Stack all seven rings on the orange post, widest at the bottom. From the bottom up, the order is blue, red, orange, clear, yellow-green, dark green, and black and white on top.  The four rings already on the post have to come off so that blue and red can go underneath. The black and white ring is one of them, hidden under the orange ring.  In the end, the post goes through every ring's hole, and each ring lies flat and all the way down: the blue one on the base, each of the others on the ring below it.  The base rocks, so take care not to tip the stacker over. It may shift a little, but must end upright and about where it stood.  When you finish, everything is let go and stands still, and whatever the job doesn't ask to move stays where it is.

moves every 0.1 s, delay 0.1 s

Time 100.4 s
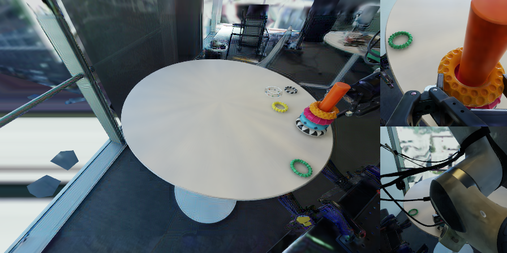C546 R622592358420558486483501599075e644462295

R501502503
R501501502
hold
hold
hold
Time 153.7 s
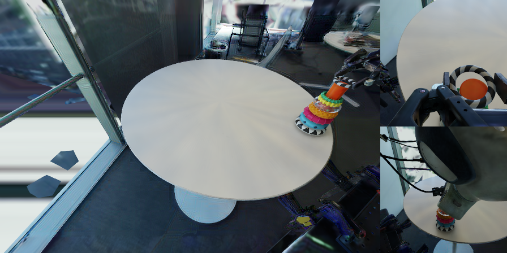C546 R619563359419557485483501599061e647453276

R502496505
R501497505
R500499504
R500500503
hold
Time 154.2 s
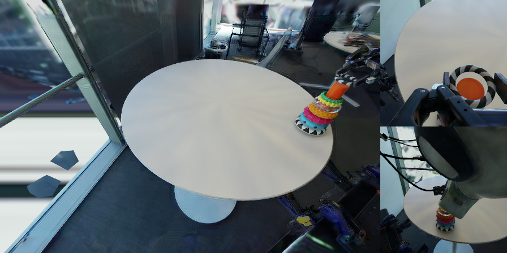C546 R619562360419557487483500599061e647453275

hold
hold
hold
hold
hold
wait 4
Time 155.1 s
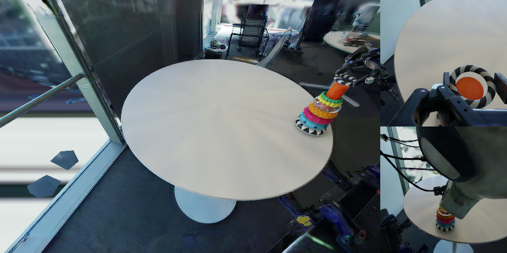C546 R619562360419558486484501599061e647453276

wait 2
R499501500
R499503502
R499508502
R499513502
R499517502
R499520502
R499526501
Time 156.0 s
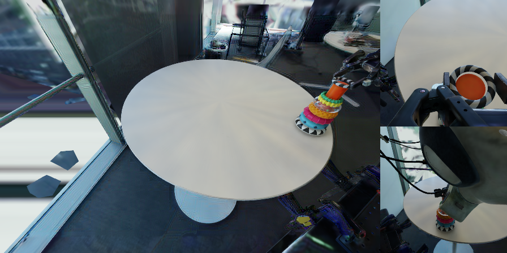C546 R619566360419557486484503599061e647454279

R499531501503498500490
R499529499503498500490
R499526498503498500490
R499517499503499500490
R499509500503499500490
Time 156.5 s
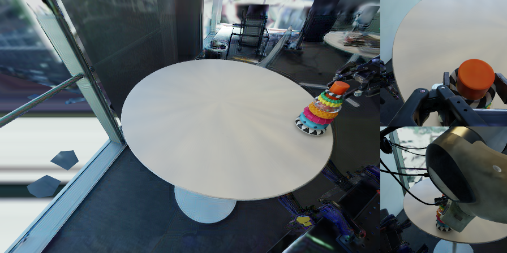C546 R619575360419557484483503599061e646456284

R499504501504499500490
R499502501504499500490
R499502501504500500490
R499502501503500500490
R499502500
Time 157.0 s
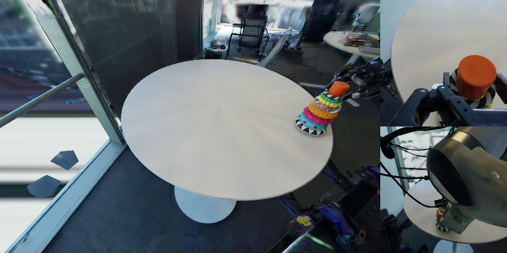C546 R619575360419557485483502599061e646456285

R499501498
R500501498
R500501498
hold
hold
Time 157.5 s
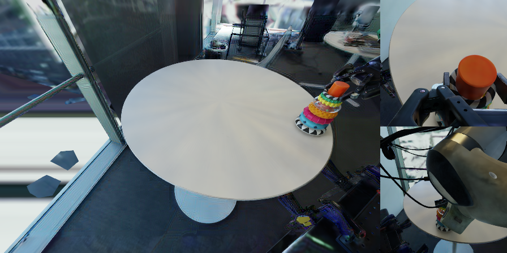C546 R619576360419557486483501599061e646456285

hold
hold
hold
hold
R508497500500500500527
R514494501500500500527
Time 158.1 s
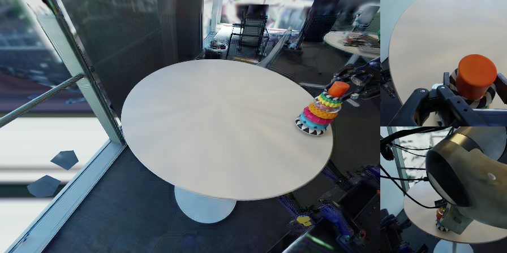C546 R619576360419557486484501599061e647456285

R530488504500499500526
R543482506500499500517
R551478507499498500509
R553476507499497501500
R543480505498496501500
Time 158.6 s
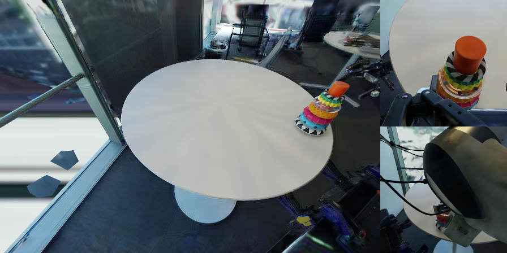C546 R633572363419558490487498599088e649456285

R533486504497496501500
R519493502497495501500
R510497500496495501500
R505499499496495501500
R504499498496495501500
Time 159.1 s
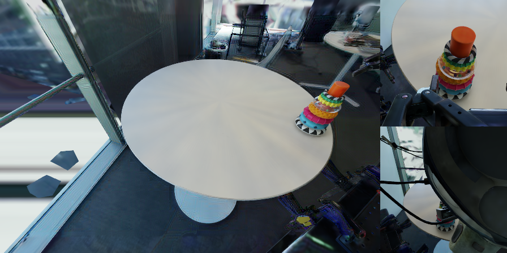C546 R640569364419558491487497599088e651457285

R504498498496495501500
R504498497496495501500
R503498499497496501500
R502499499498498500500
hold
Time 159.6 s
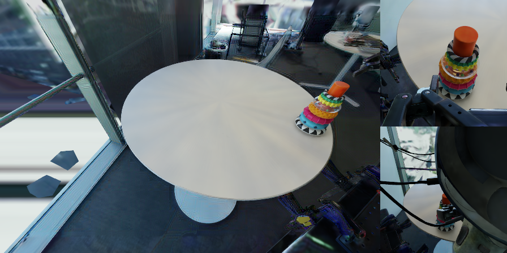C546 R641568364419557487483500599088e651458287

hold
R498499499
hold
hold
hold
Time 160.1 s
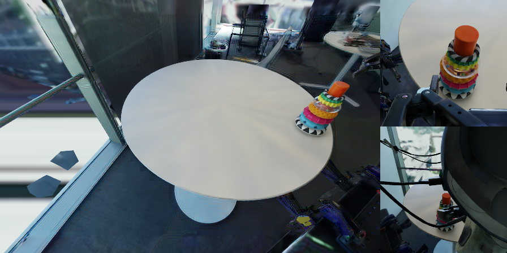C546 R641569364419557486482500598088e651458288

hold
hold
hold
hold
hold
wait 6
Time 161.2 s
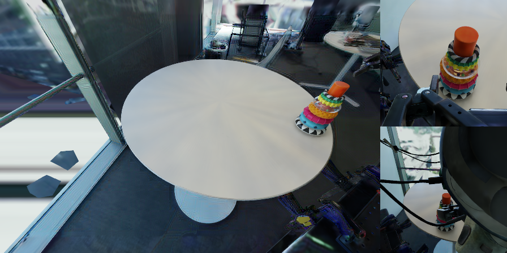C546 R641568364419557486483500599088e651458288

done
